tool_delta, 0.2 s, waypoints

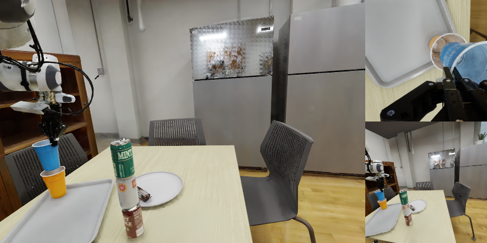R -553 232 755, -14 99 -1, -96 -13 25, 5. Camera 485, -2 24 97, 100 8 0

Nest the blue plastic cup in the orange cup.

R500498517500500500495
